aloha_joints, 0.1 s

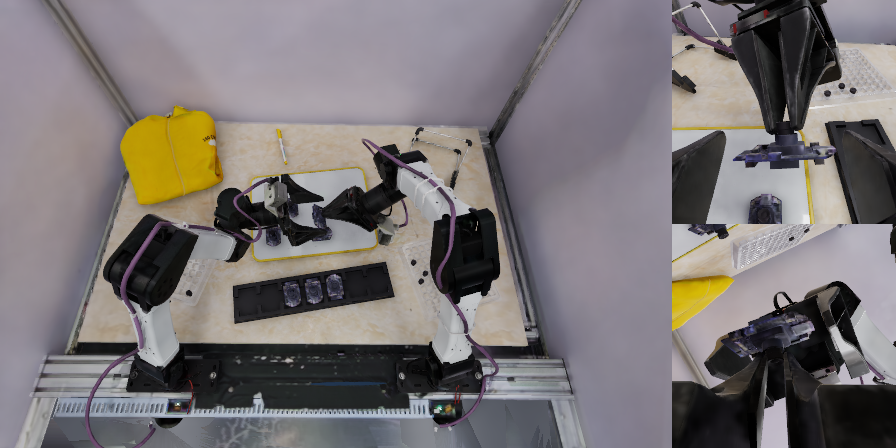R joints 16 115 92 -66 -54 119, 342 -46 171, -23 78 -58, -91 3 41, 13. L joints -26 114 49 74 58 -9, 343 -23 167, 11 -99 10, -99 -11 1, 87. Camera -82 -48 931, 46 -2 -89, 0 -100 2
[-0.445, 1.981, 0.861, 1.296, 1.006, -0.150, 0.99, 0.276, 2.013, 1.601, -1.160, -0.938, 2.072, 0.15]

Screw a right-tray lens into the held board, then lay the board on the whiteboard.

[-0.393, 1.956, 0.806, 1.333, 1.059, -0.180, 1.00, 0.260, 2.021, 1.638, -1.211, -0.945, 1.999, 0.00]
